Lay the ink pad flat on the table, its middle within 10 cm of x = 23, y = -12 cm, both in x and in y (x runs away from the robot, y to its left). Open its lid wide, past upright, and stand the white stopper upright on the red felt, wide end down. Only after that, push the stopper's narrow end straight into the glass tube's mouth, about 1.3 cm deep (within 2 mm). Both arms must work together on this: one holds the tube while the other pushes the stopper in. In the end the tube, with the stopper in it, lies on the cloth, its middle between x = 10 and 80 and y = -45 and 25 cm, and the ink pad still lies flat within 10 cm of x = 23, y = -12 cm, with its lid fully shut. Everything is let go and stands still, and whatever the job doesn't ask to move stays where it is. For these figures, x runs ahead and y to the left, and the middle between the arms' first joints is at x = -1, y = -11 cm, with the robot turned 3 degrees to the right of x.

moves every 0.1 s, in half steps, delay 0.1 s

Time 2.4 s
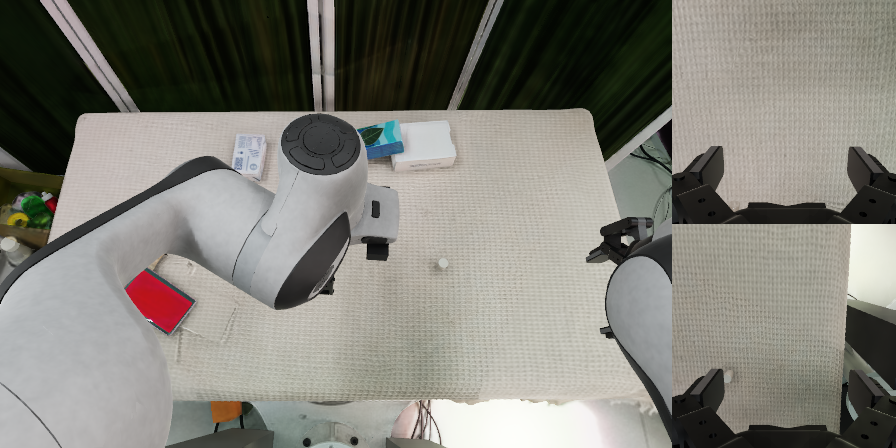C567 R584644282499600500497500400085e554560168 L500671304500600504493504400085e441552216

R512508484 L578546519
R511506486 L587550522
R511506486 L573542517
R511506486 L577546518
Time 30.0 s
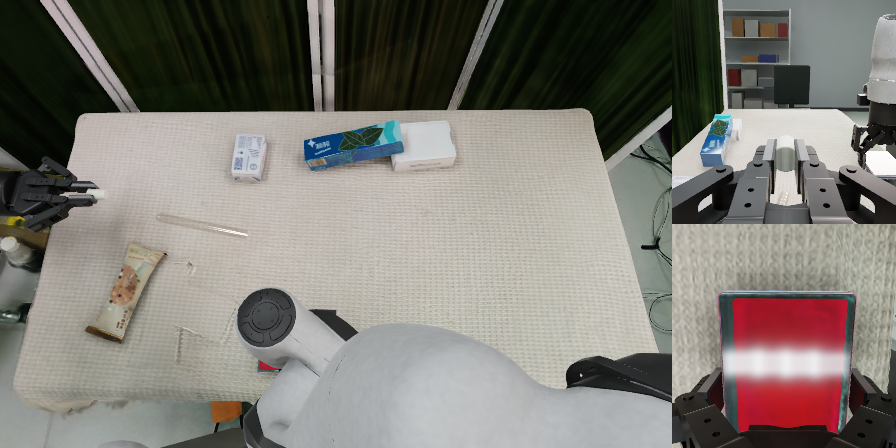C567 R481715271501600498496498400078e531560232 L398667330600501502502500400013e378590255

R522510494503492503490
R517512497503492503490
R513514498503494506490
R511518497503494506490
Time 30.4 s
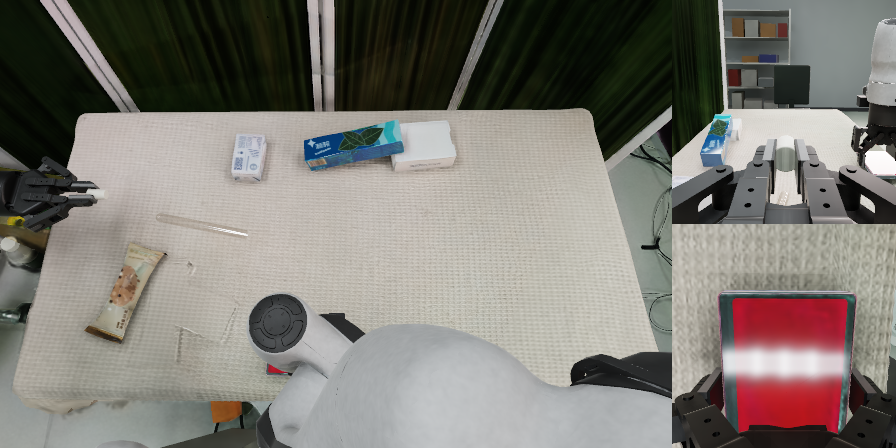C567 R484716271502600499497499400078e531560233 L398667330600501502502500400013e378590255

R508520497502494504490
R506522497502494504490
R501520499502494504490
R499518499502494504490
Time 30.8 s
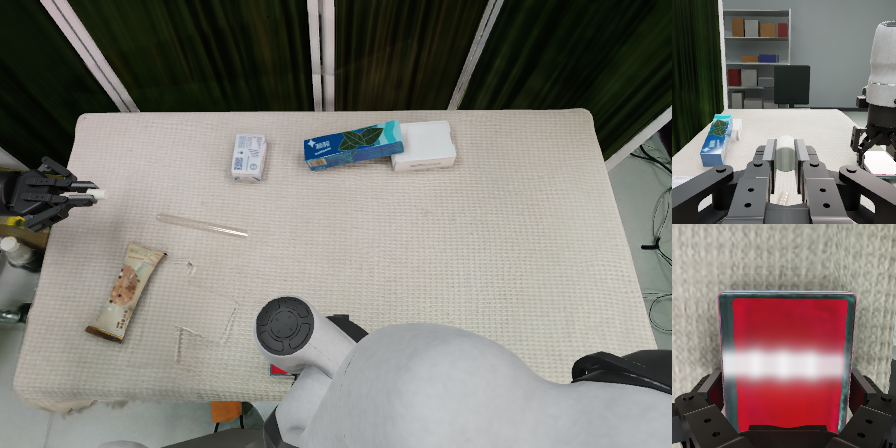C567 R485717271501600499497499400078e531561233 L398667330600501502502500400013e378590255

R500514497500494503490
R500512497
R499512499
R499510499
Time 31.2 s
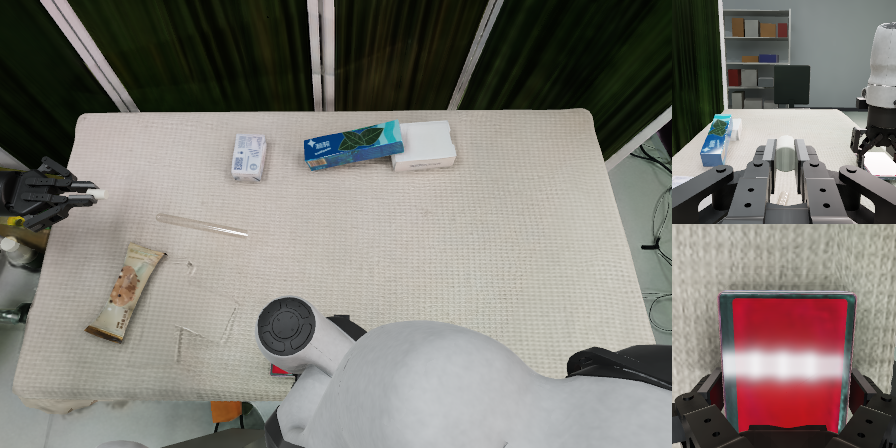C567 R485718271501600499497499400078e531561234 L398667330600501502502500400013e378590255

R500510497
R501506499
R501506499
R501506499500498500514
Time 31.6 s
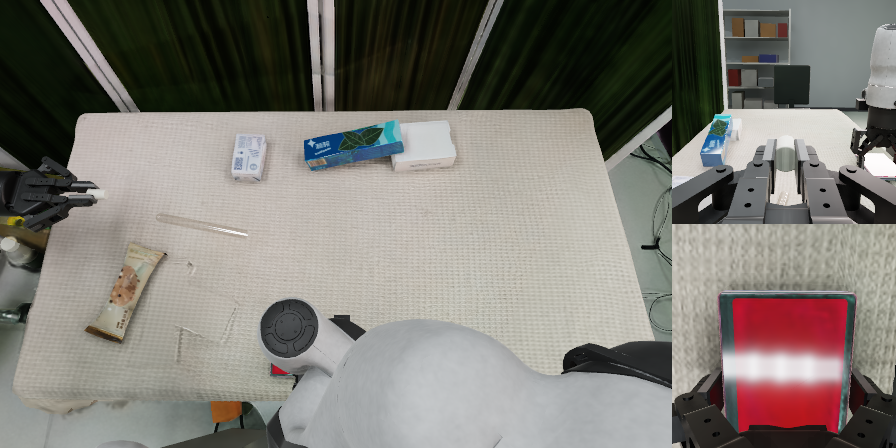C567 R485718271500600500498500400078e531561234 L398667330600501502502500400013e378590255

R501506499500498500507
R501506499500498500507
R501506499
R501504499
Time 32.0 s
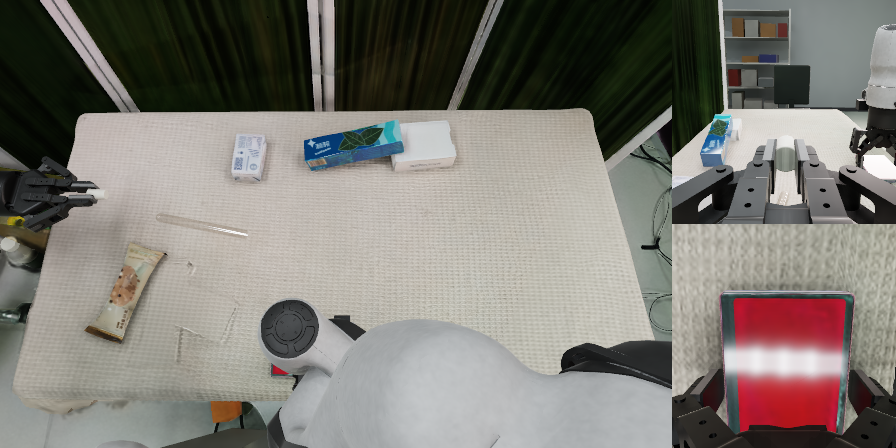C567 R485718270500600500499500400085e530562234 L398667330600501502502500400013e378590255

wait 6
R500490500
R499480501
R499480501
R499480501
R499480501
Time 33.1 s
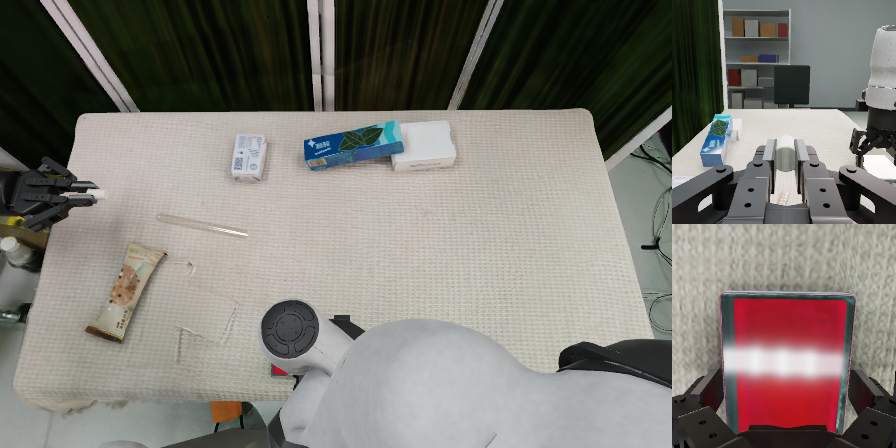C567 R485719270500600500500500400085e530562234 L398667330600501502502500400013e378590255

R499480501
R500480500
R501482499
R501488499
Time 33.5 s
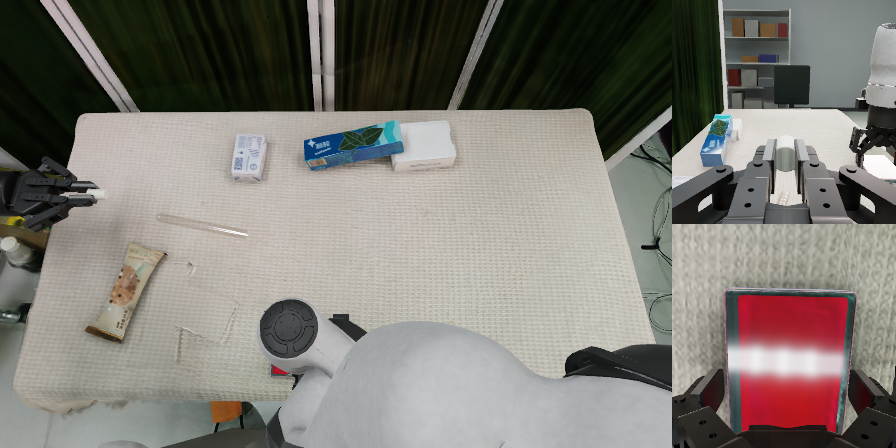C567 R485717271500600500500500400085e531561233 L398667330600501502502500400013e378590255

R503494497
R504500496
R503504494
R503506494
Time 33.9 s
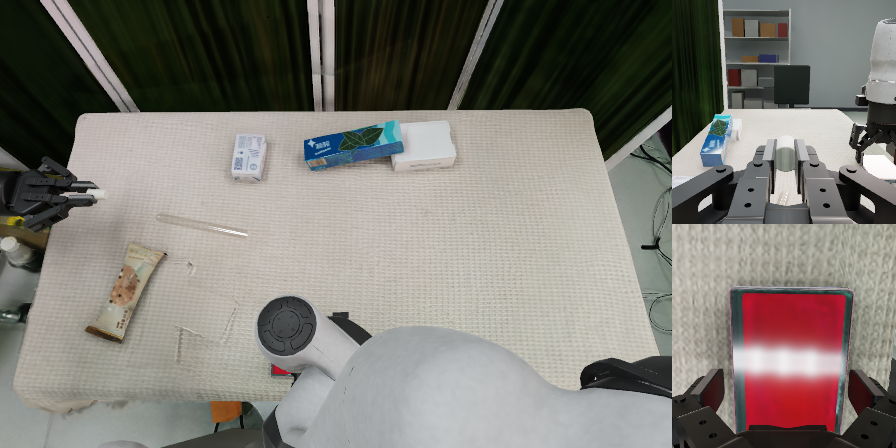C567 R485715271500600500499500400085e532560232 L398667330600501502502500400013e378590255

R501504496
hold
hold
hold
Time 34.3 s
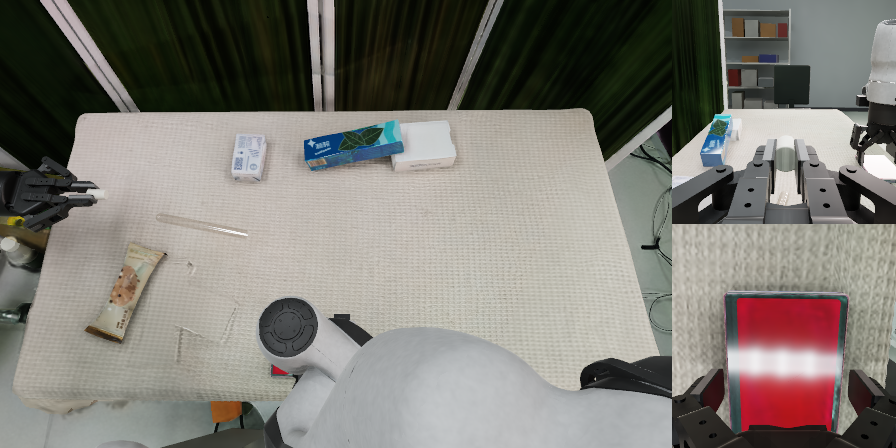C567 R485716270500600500499500400085e532560232 L398667330600501502502500400013e378590255

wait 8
R500504500
R500506500500502500500
R500506500
R500506500
R500506500
R500506500
R500506500
R500506500
R500504500
hold
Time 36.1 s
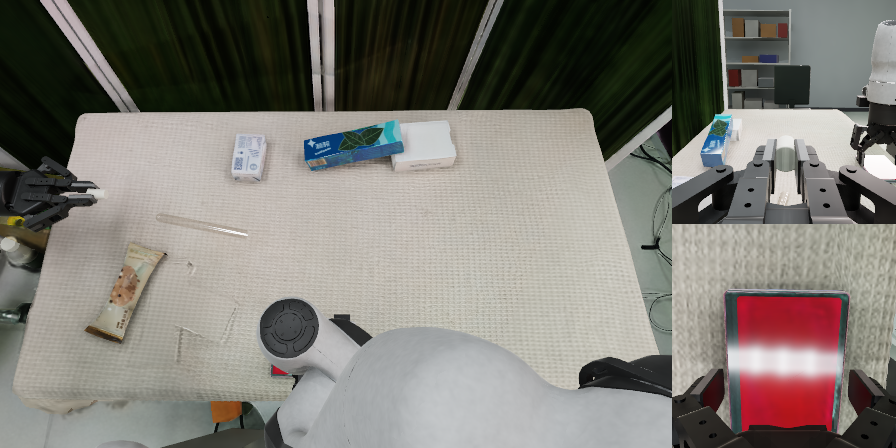C567 R485716270500600500499500400085e532560232 L398667330600501502502500400013e378590255

hold
hold
hold
R497498500
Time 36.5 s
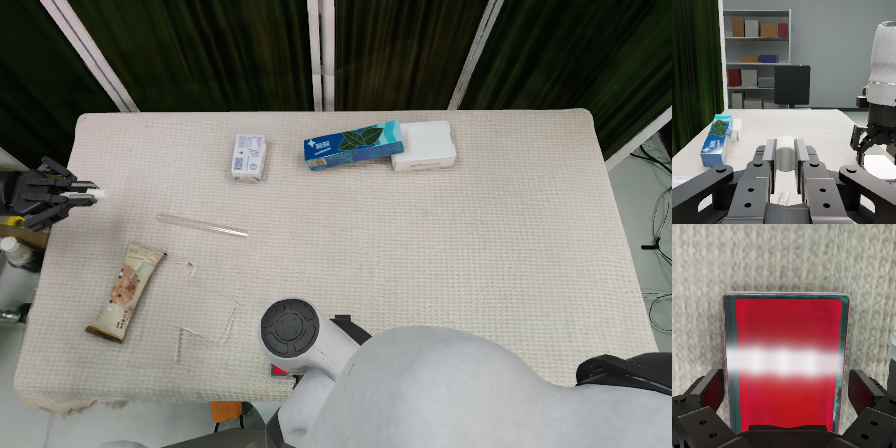C567 R485716270500600500499500400085e532560233 L398667330600501502502500400013e378590255

R499498501
R497498503
R497498503
R497498503
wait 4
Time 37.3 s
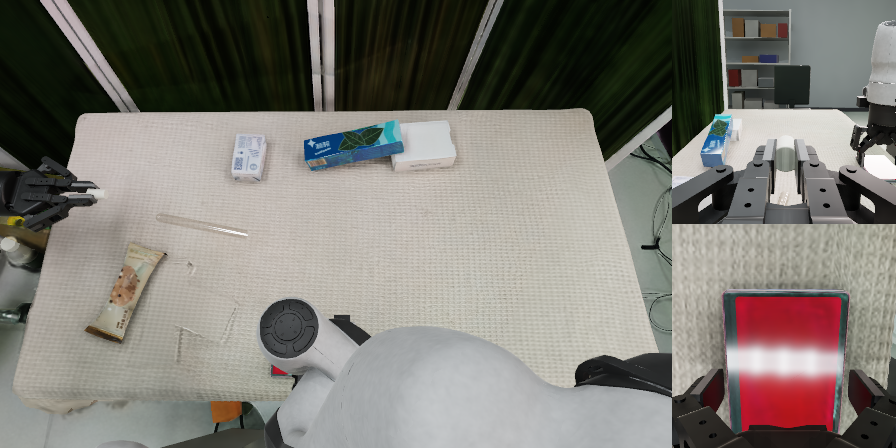C567 R485716270500600500498500400085e532560233 L398667330600501502502500400013e378590255

hold
R501500499500500500487
R501500499500500500487
R501500499500500500488
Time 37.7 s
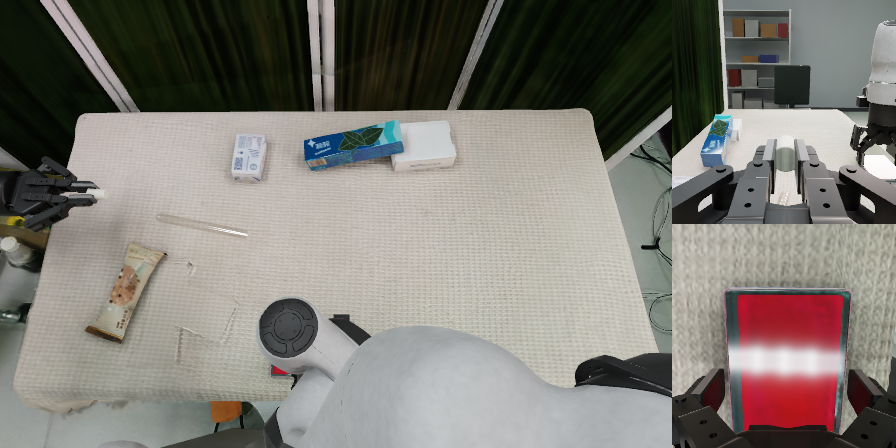C567 R485716271500600500498500400077e532560233 L398667330600501502502500400013e378590255

R503500500499500499495
R503500500499500499495
R503500500499500499495
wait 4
R501498499494500500490
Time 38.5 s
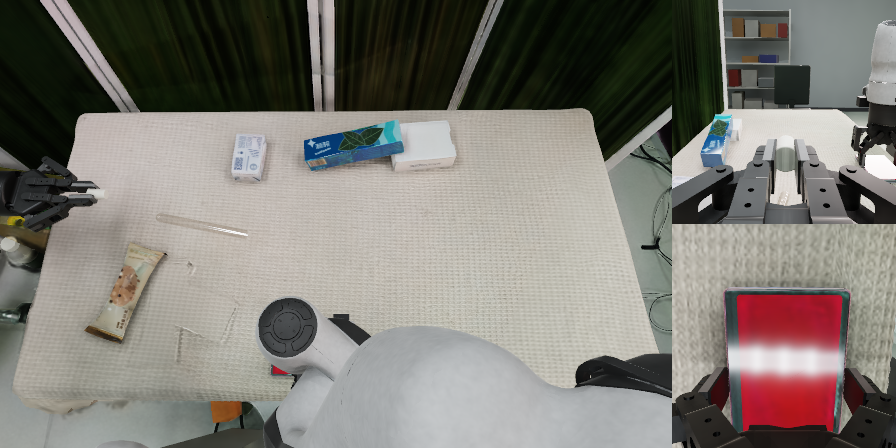C567 R485716271500600500498500400077e532560233 L398667330600501502502500400013e378590255

R501496499492500500490
R503492500480498500490
R504486501470496502490
R504482501460494501490
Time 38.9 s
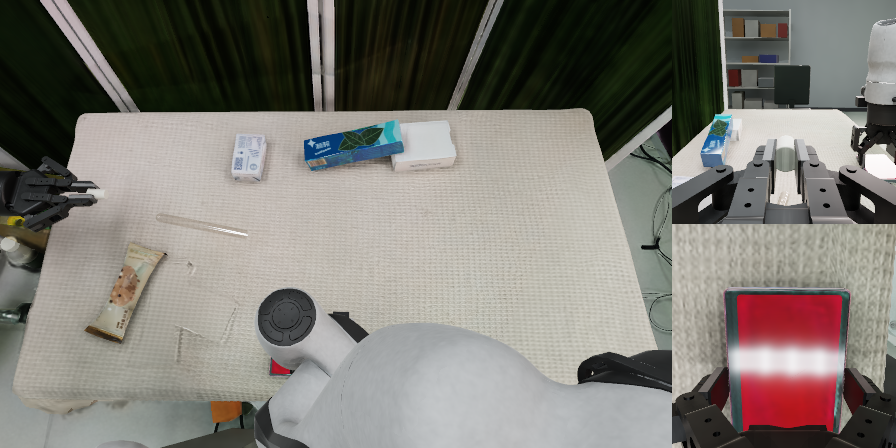C567 R484715270500600494496494400077e533560233 L398667330600501502502500400013e378590255

R504478504453494502490
R500478508452494504490
R493478513451496505490
R489484514451496505490
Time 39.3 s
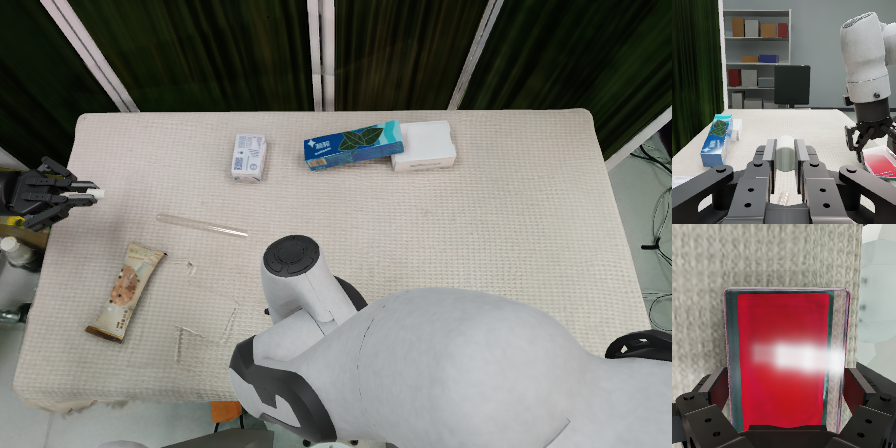C567 R487711270501596471496471404077e536561237 L398667330600501502502500400013e378590255

R486488514449496507490
R485492516449496507490
R486494517448498508490
R486494520448498508490
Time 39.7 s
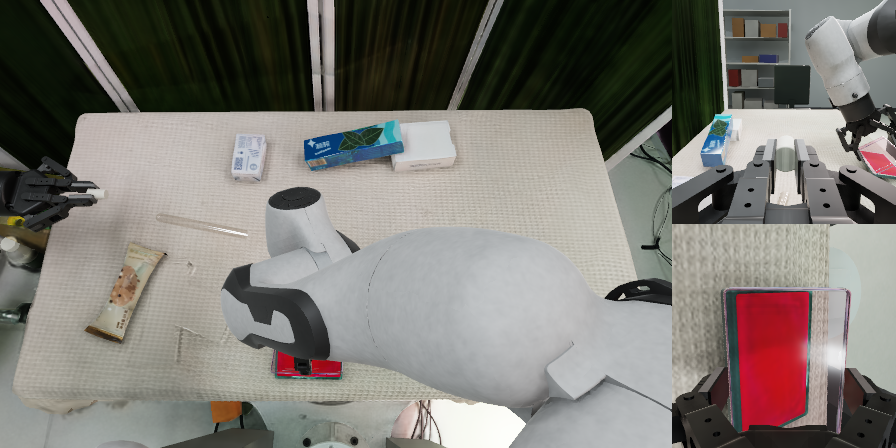C567 R486707271501585447496447415077e537565245 L398667330600501502502500400013e378590255

R489496523448498508490
R491496524451500508490
R492498526455500507490
R492502523465500508490
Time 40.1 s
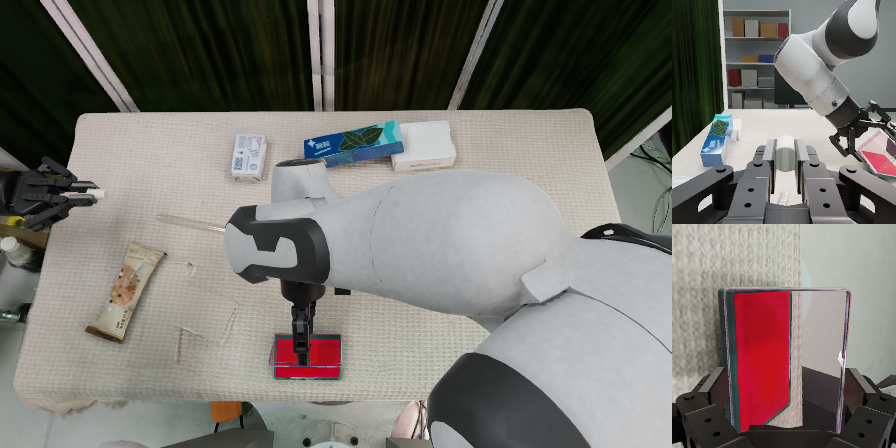C567 R486704273500566425496425434077e537574257 L398667330600501502502500400013e378590255

R492504520473498508490
R493504516485498507490
R495502511492498506490
R497500509
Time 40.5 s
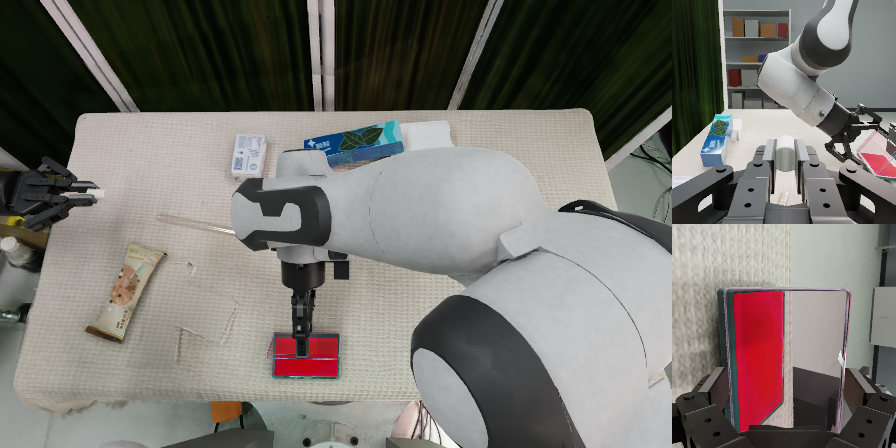C567 R485705274500558418497418442077e537580263 L398667330600501502502500400013e378590255

R500498508
R502498507
R500498506
R502500504
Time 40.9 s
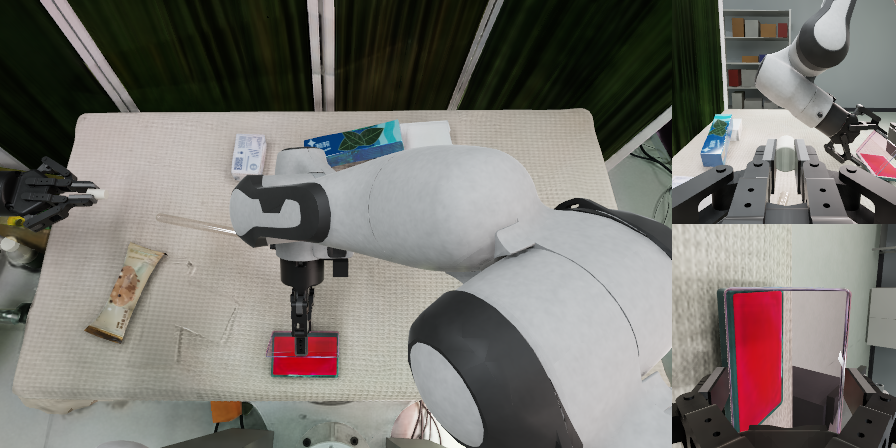C567 R485705275499557418498418443077e537581264 L398667330600501502502500400013e378590255

hold
hold
R500502500500500500514
R500502500500500500508
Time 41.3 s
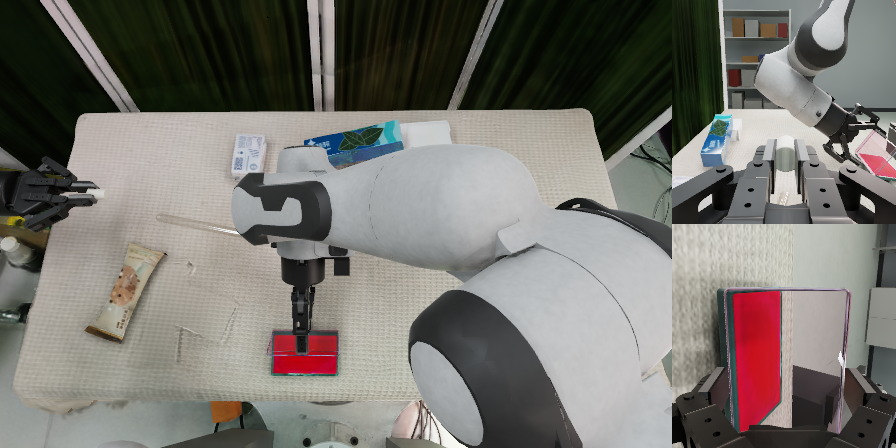C567 R485705275499557418499418443077e537581264 L398667330600501502502500400013e378590255

R500502500500500500508
hold
hold
hold
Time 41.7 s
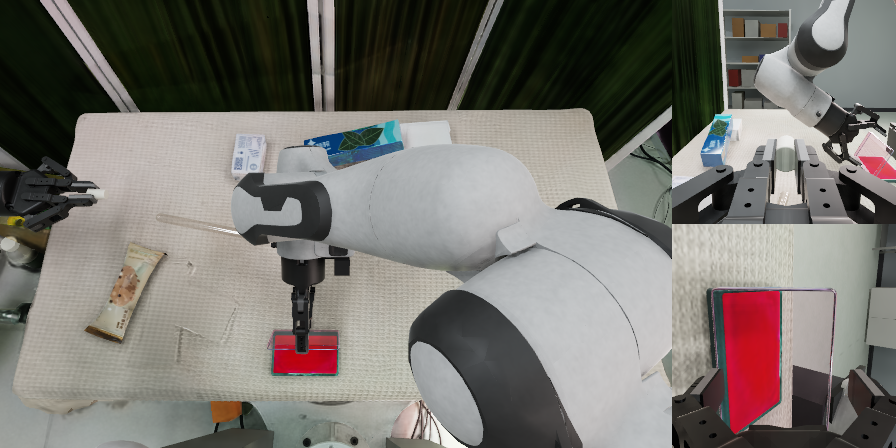C567 R485705275499557418499418443085e537581264 L398667330600501502502500400013e378590255

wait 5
R500500500506500500500
R500498500510500498500
R500498497523500499500
R501496496534500499500
R504490487545500499500
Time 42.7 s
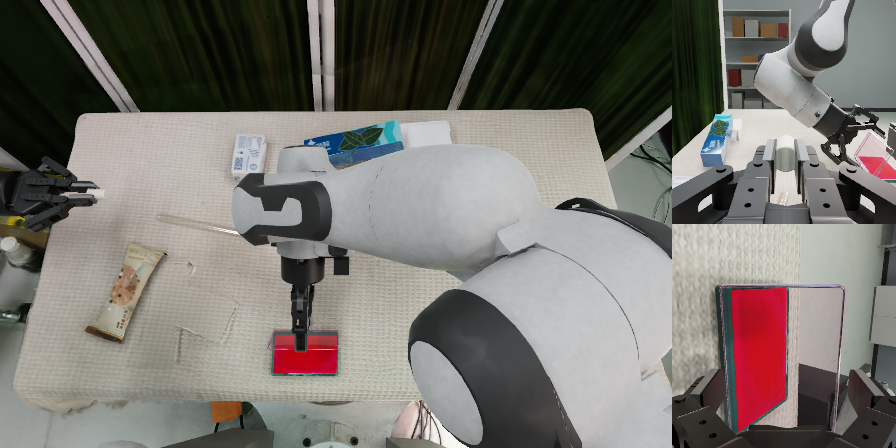C567 R484706277498560420499420440085e537580263 L398667330600501502502500400013e378590255

R509482479554498496500
R514478477558498494500
R516478477559498493500
R521482481561500492500
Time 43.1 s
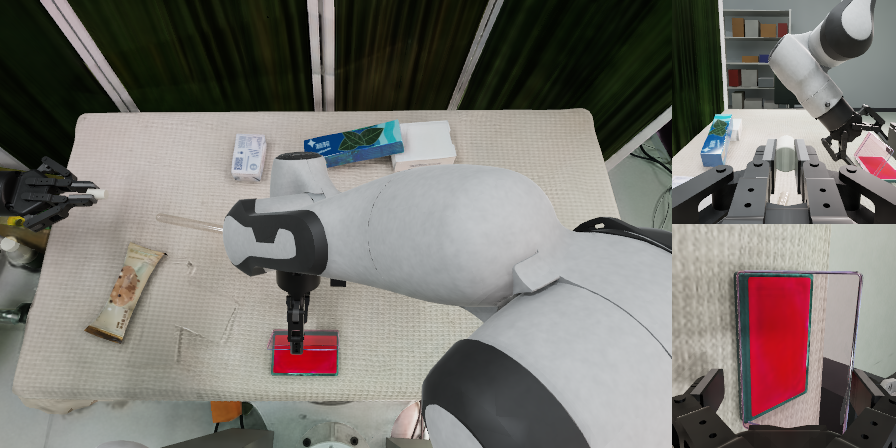C567 R482707277496578438500438422085e537571254 L398667330600501502502500400013e378590255

R524488484561500492500
R525494488561500492500
R528496491561500492500
R527496495561500492500
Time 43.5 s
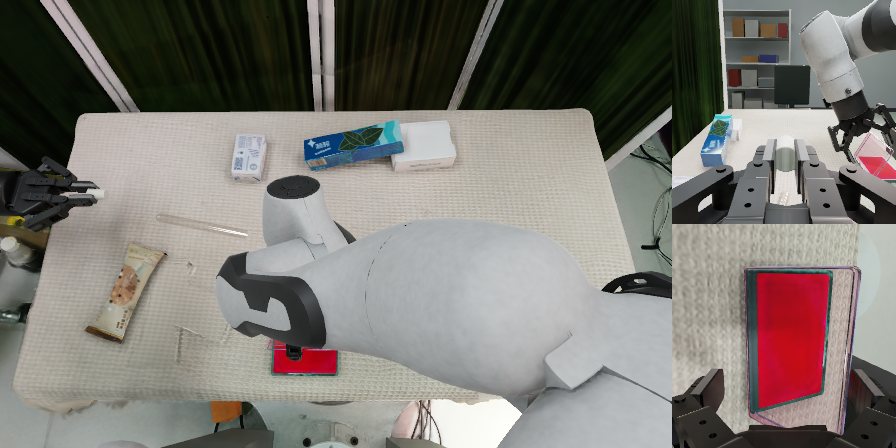C567 R482707277496590458500458409085e537564243 L398667330600501502502500400013e378590255

R524494498561500492500
R521488501556502493500
R518482504552502495500
R520474508541502495500
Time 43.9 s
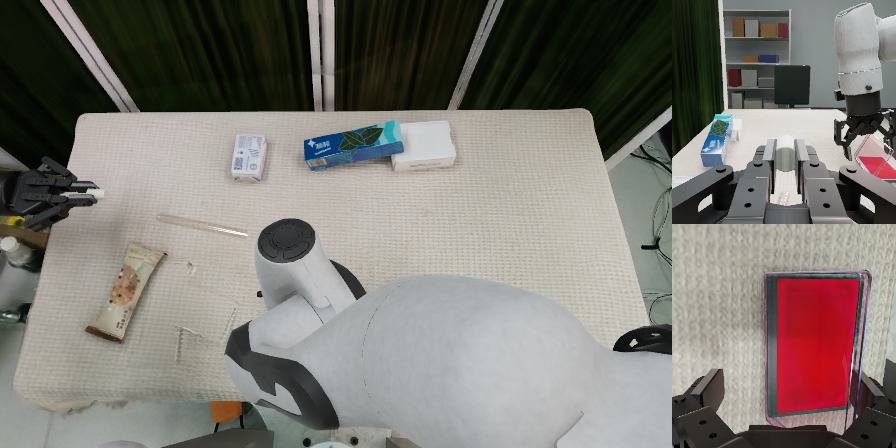C567 R483709279498599486499486401085e537560235 L398667330600501502502500400013e378590255

R520468511531502496500
R519462509521502498483
R514458508516502498483
R514458503513500498467
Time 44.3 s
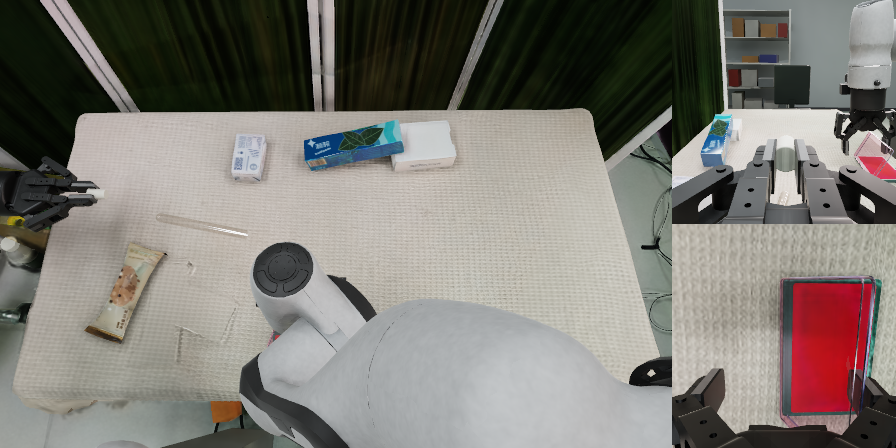C567 R483706282499600495498495400069e537558232 L398667330600501502502500400013e378590255

R515462495510500498481
R517466491506500497466
R517470488503500497481
R517474491494500497468
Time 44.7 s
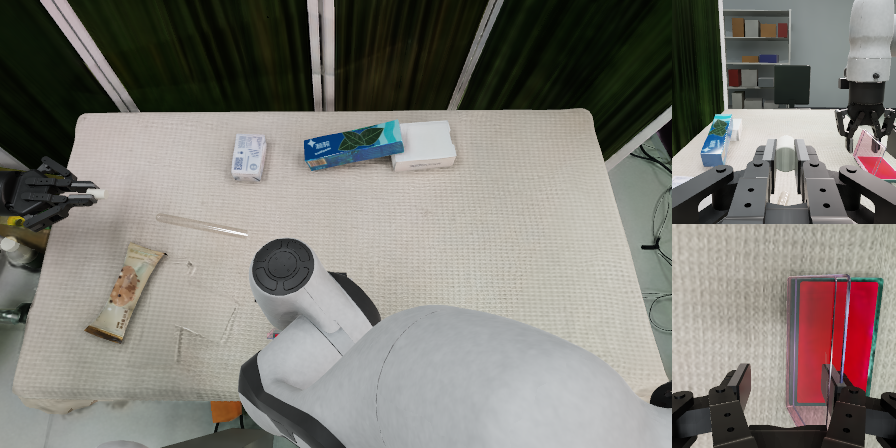C567 R483704283499600497498497400042e538557230 L398667330600501502502500400013e378590255

R515476495487500499483
R511480505473500499477
R509482517465500499491
R505490527458498501491
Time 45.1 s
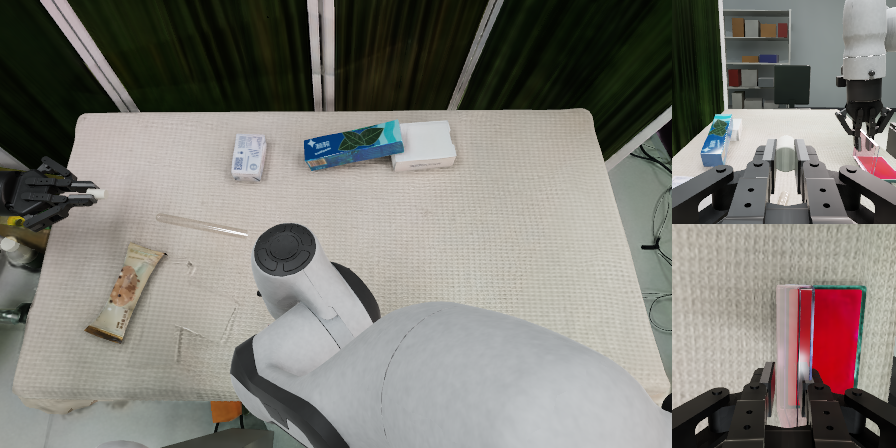C567 R485701282500599486498486401010e539557230 L398667330600501502502500400013e378590255

R499502533453498502500
R494516533452500504500
R491524530456500502500
R489526526462500502500
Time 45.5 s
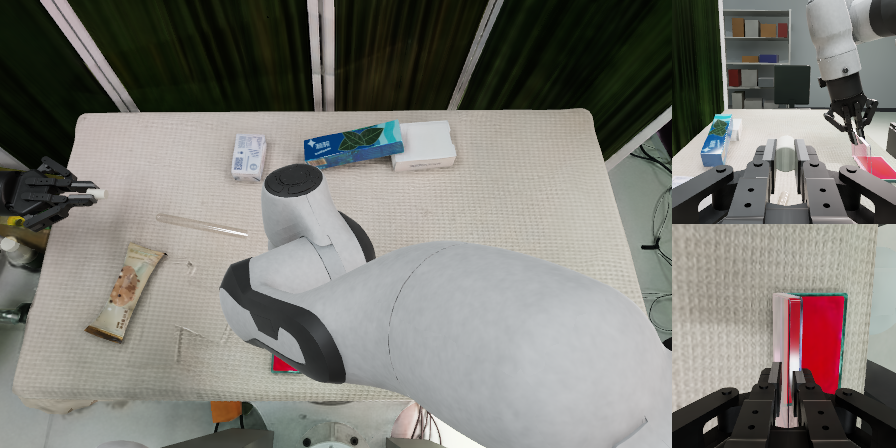C567 R487699286500594466498466406008e539560237 L398667330600501502502500400013e378590255

R489522520465500502500
R489518517466500501500
R489512514472500501500
R492508514476500502500
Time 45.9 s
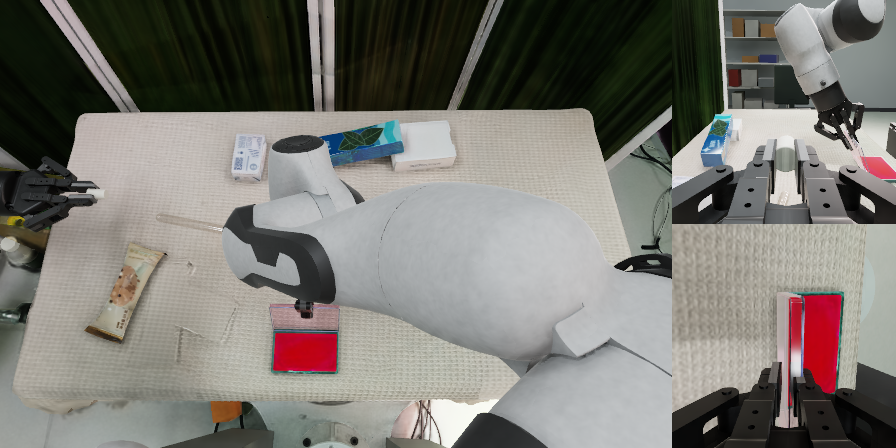C567 R486702289500586449498449414008e537567248 L398667330600501502502500400013e378590255

R492506512480500503500
R493504507487500502500
R494502506493500502500
R496498502
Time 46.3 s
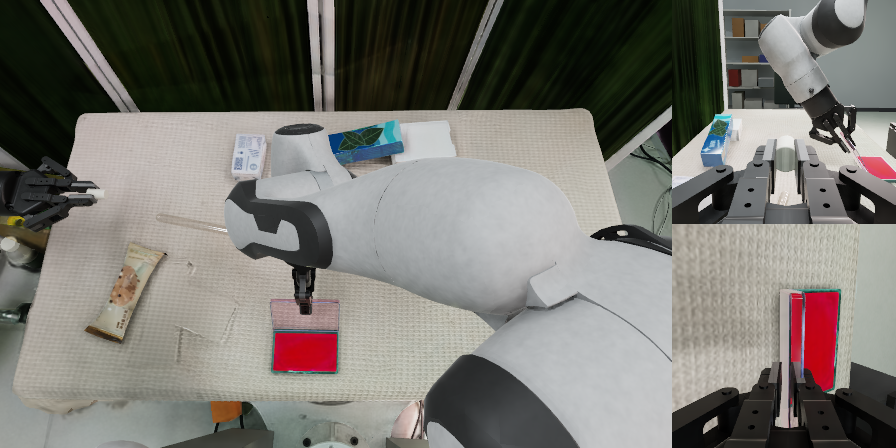C567 R486703291499581441498441419008e537571254 L398667330600501502502500400013e378590255

R497496500
R499496499
R499496499
R499496499
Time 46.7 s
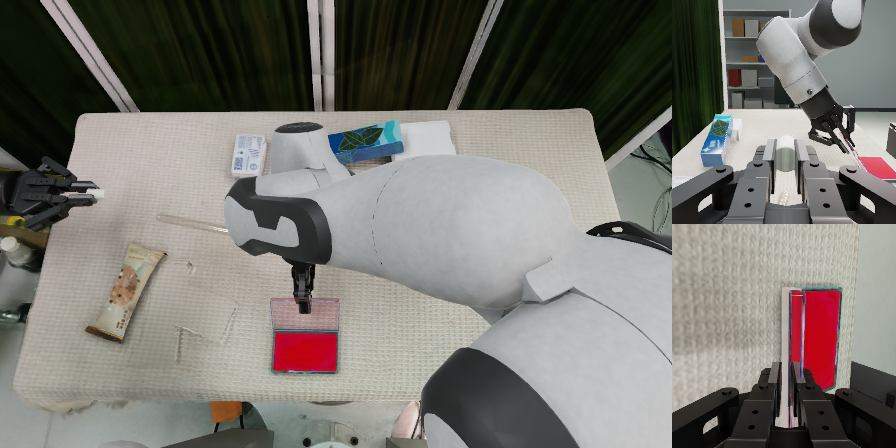C567 R485703291499581441498441419008e536572255 L398667330600501502502500400013e378590255

hold
hold
hold
hold
R502492504500500500534
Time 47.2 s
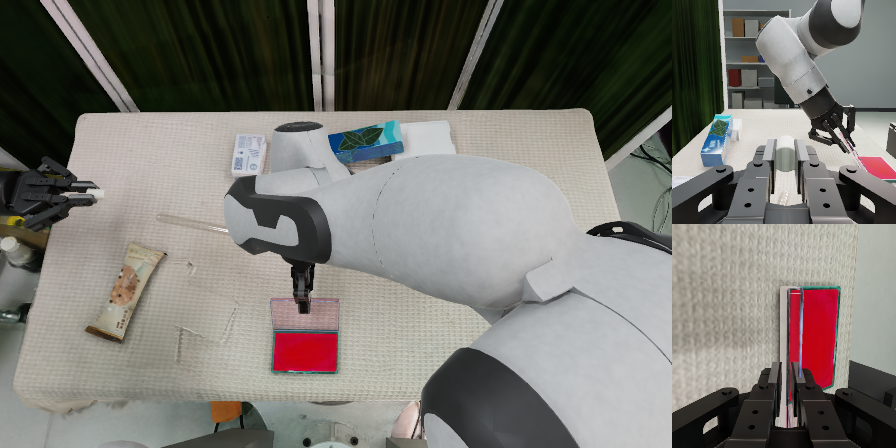C567 R485703291499581441498441420008e536572255 L398667330600501502502500400013e378590255

R502484510500500500534
R503468523503500503533
R505452532503502506520
R512440542507504515507
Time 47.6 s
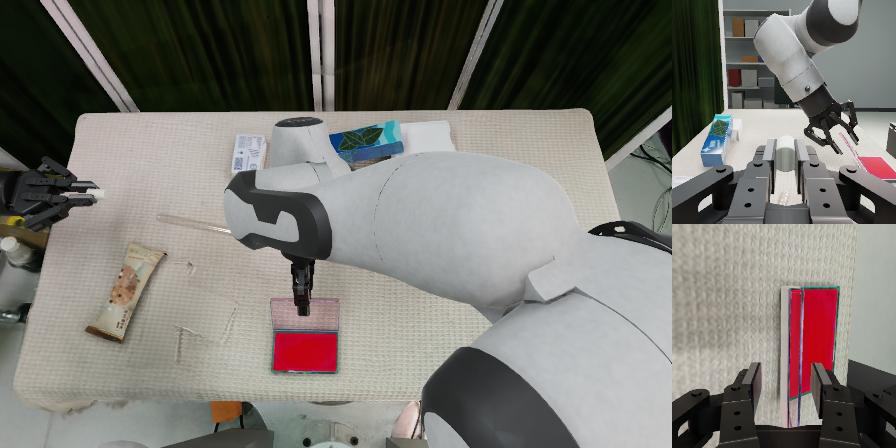C567 R485701293498580441499441420042e537571255 L398667330600501502502500400013e378590255

R521428545510508524500
R535426544514512535500
R545426540516514541500
R550432531518516542500
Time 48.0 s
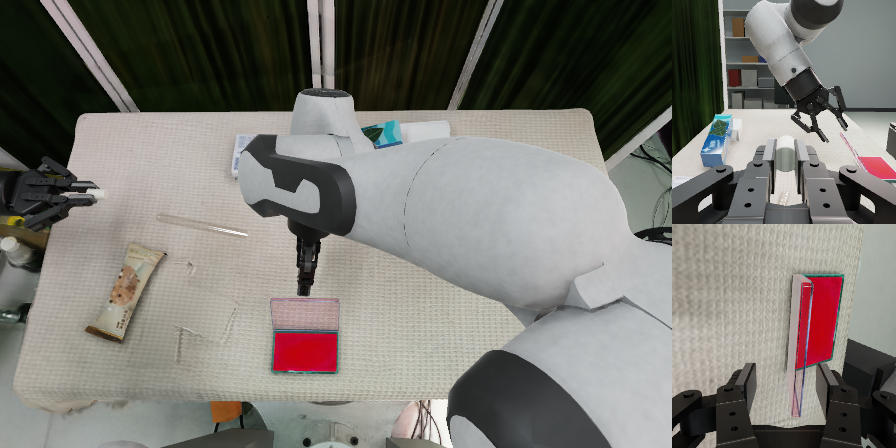C567 R486693301485581443504443418042e541569253 L398667330600501502502500400013e378590255

R553438526521516542500
R546450519522518543500 L513502498
R540458516522518543500 L525504497
R531472511522518541500 L554506493
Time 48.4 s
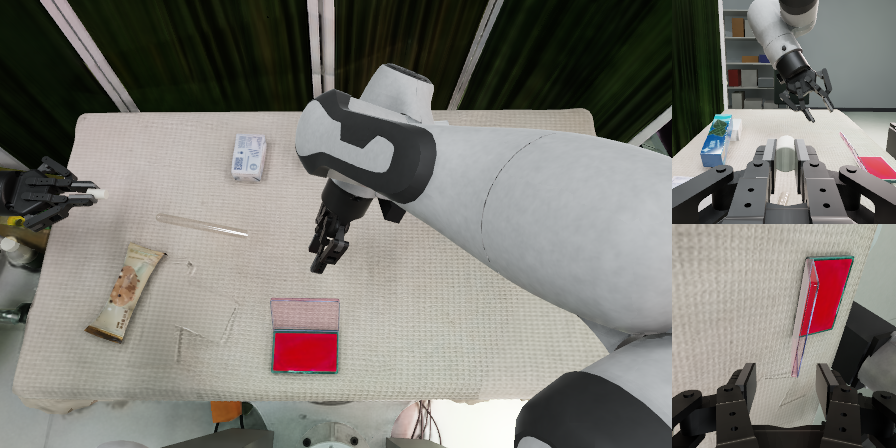C567 R491683308459577452510451413042e548564247 L399667330600501501501500400013e378589255

R526484505521516539500 L580510488
R520496497516512527500 L576510487
R515500493515512522500 L589510482
R511502494515512522500 L594506479503496506490
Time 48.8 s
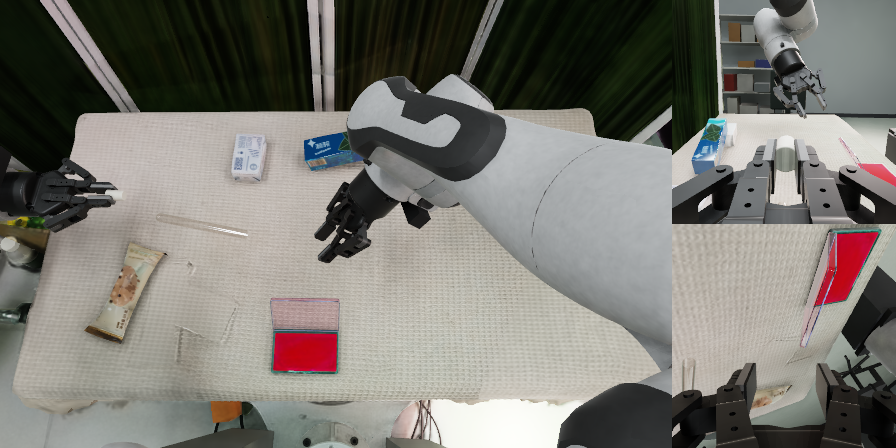C567 R494680311439569461513461409042e552562244 L406669330600498500500498400013e380589257

R508500494515512522500 L593502478504494507490
R514500494515512525500 L598502475503496508490
R515500495513514527500 L604502472503496508490
R515500495512514525500 L598504472503496508490
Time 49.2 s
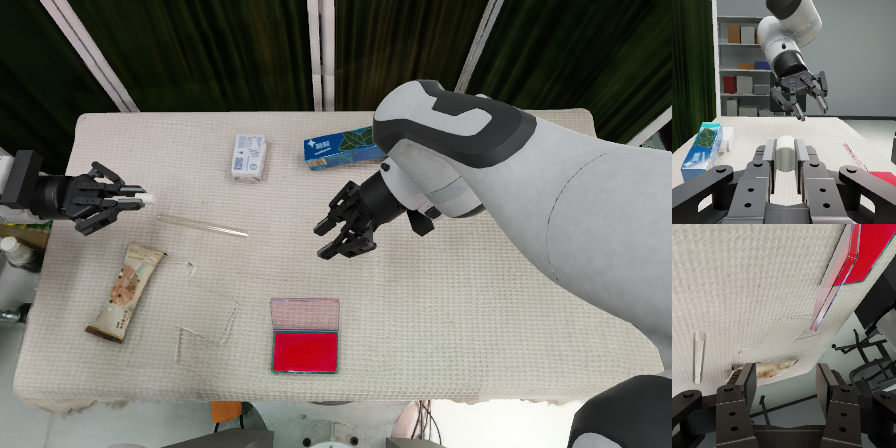C567 R494679313425560470514470406042e555562245 L420670329600497500500499400013e384585258

R515500493512512525500 L603506471503496508490
R513500493511512527500 L603508471503496508490
R510502493508510527500 L597508471503496508490
R510504493508510530500 L600508471503496508490
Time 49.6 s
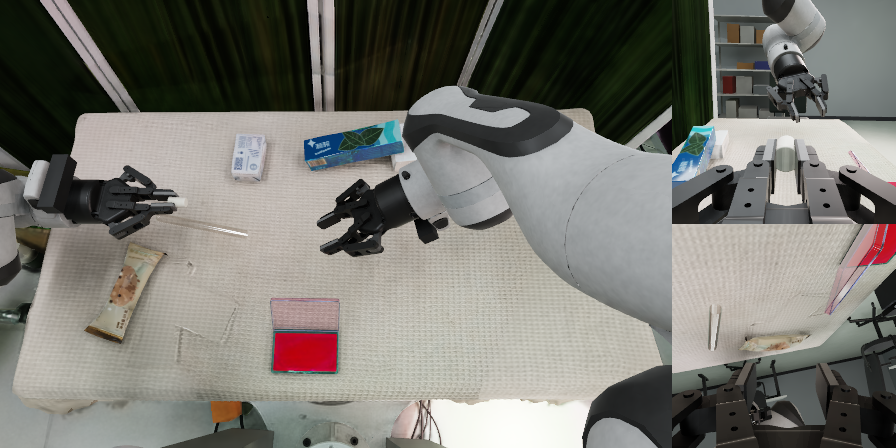C567 R495678315416549479511479403042e557562245 L434671327600497500500499400013e389581258

R507508496509510531500 L601508469503496508490
R507510496508510530500 L593508470503496508490
R508512497506510531500 L597510468503496508490
R507512498508510532500 L598510467504498510490
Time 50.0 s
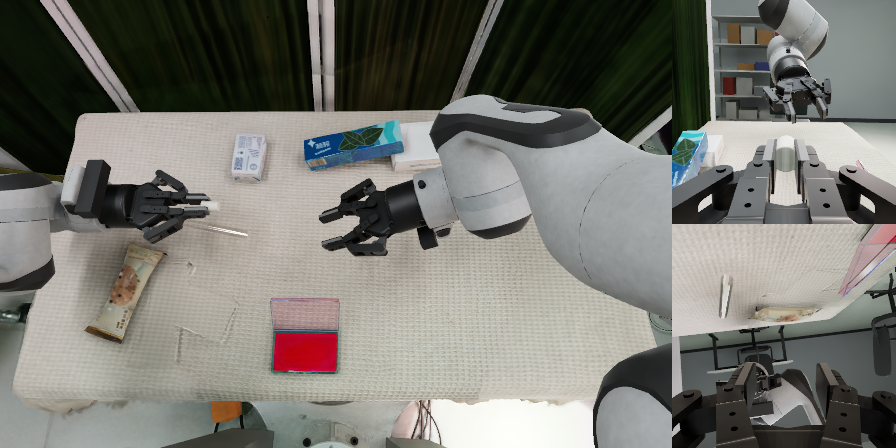C567 R495677317408537486509486401042e559563247 L445672326600496501501498400013e393579259

R506512497506510531500 L588510468504498510490
R506512497508510532500 L593510467503498511490
R506510497508512535500 L594512468503498511490
R504508496506510531500 L581510467503498511490
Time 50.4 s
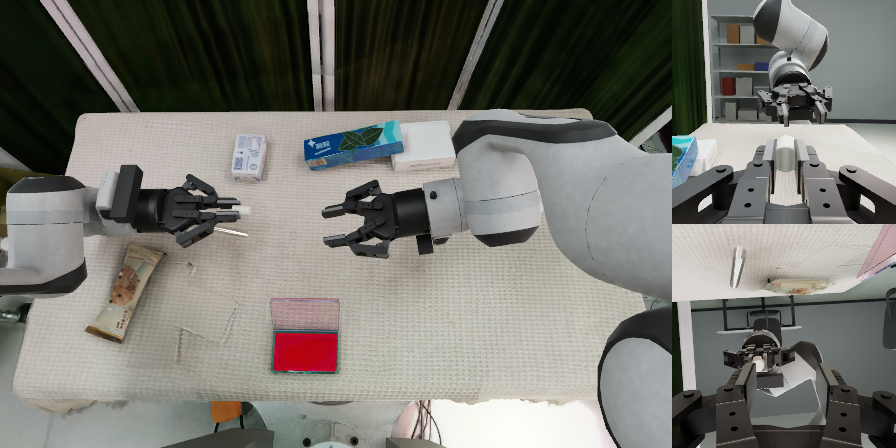C567 R496676319402520494505494400042e563567252 L460674325600496501501498400013e397577261

R497510497506508528500 L580510466504498510490
R491510497503508525500 L573510467504498510490
R487508499503506523500 L563510469504498510490
R474508498500504517500 L556510470503498511490
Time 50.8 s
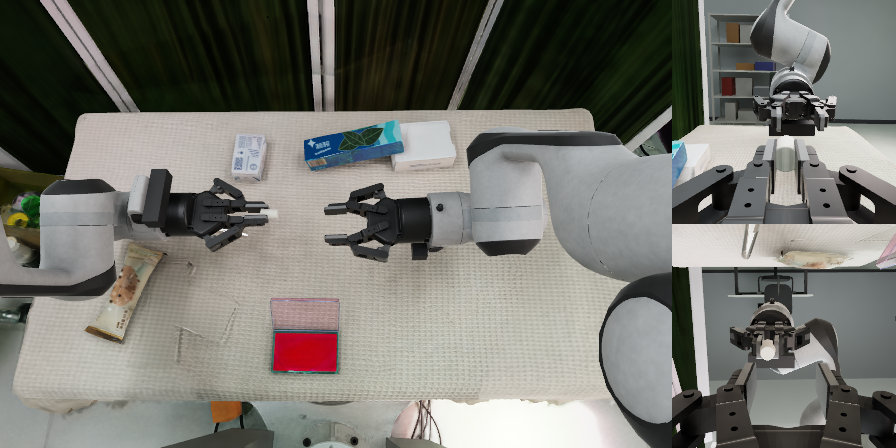C567 R496676319400507499501498400042e566570256 L469675324600496501501499400013e401576262

R467508496500502511500 L547510471503498511490
R462506497499500510500 L540508472503498511490
R470506494499498507500 L529506472504498510490
R473506494 L522506474504498510490
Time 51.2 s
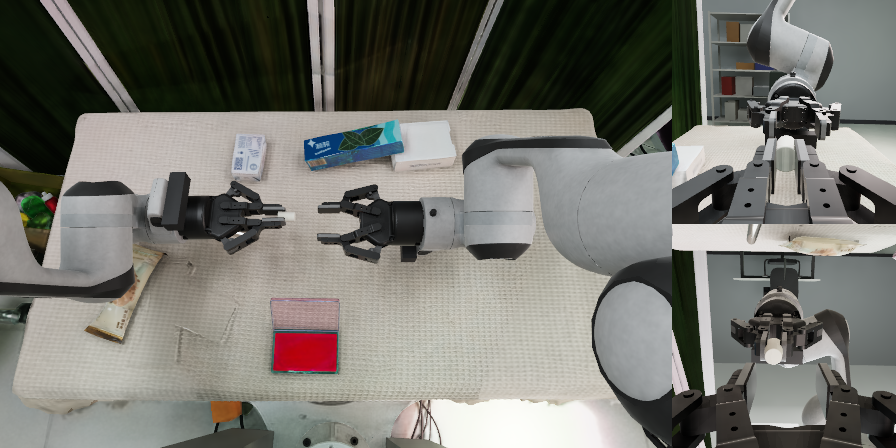C567 R493676320400501501499500400042e567573259 L476675323600496501501498400013e403576263

R476508493 L516506474504500510490
R474508492 L515506476504500510490
R471510489 L518506476504500510490
R474512489 L516506477504498510490
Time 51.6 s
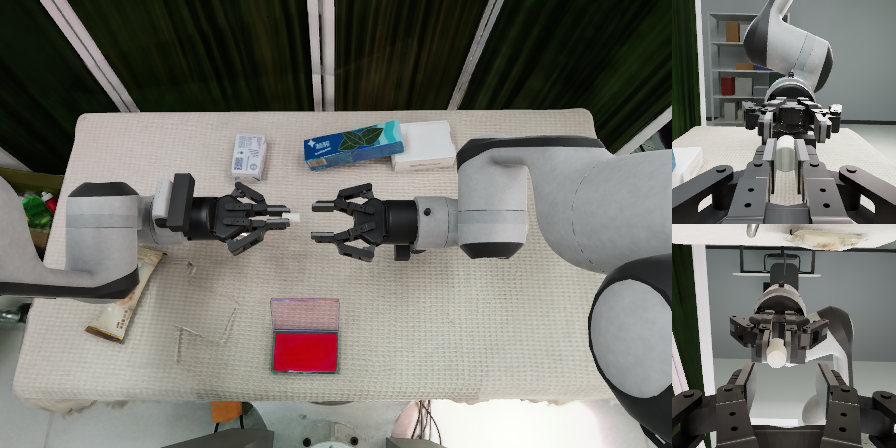C567 R490675320400499501499501400042e566573260 L478675322600496501501498400013e403576263

R474514489 L515506476504498510490
R476516491 L512506476503498511490
R480516492 L509506476503500511490
R484516490 L508506477503500511490
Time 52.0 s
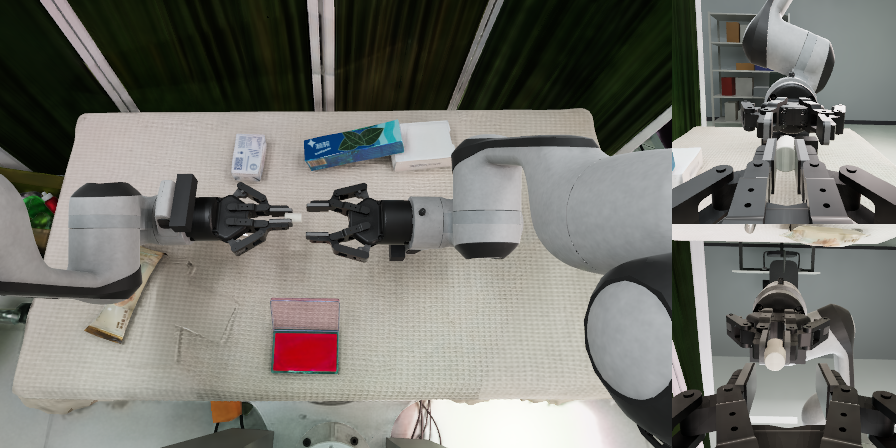C567 R488675320400498501499501400042e566573260 L478676322600496502501498400013e404576263

R486518492 L508504477504500510490
R488518492 L508502477503500508490
R488516492 L505500483503500506490
R493512493 L501498490
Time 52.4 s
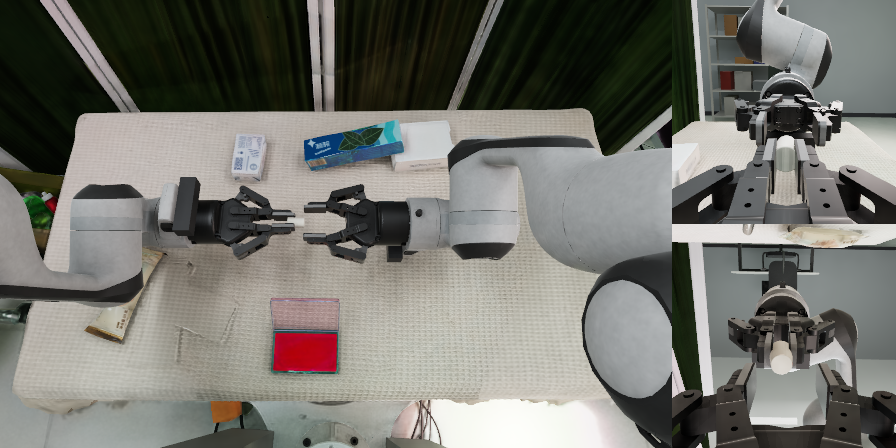C567 R487676320400499500500500400042e566574260 L480676320600500501501500400013e405574262

R497506497
L496500504
L496502504
R503496500 L497502506
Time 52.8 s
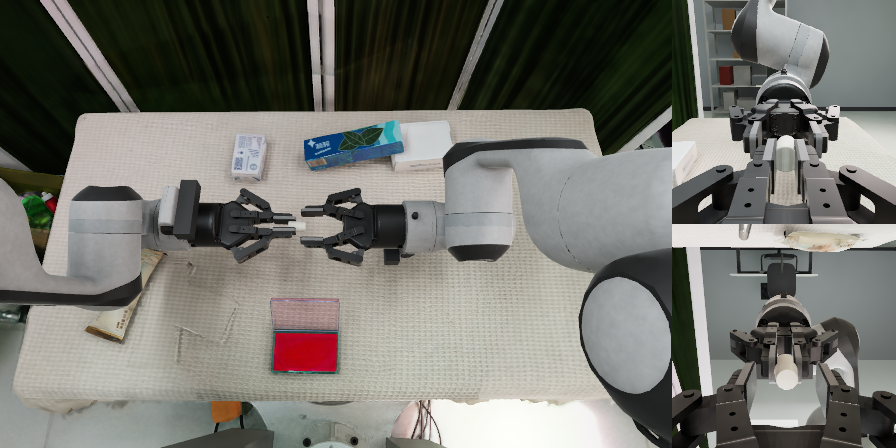C567 R486677319400499500500499400042e565574261 L480676319600502501501500400013e406572260

R503496500 L497502506
L499502504
L500502503
L503502503
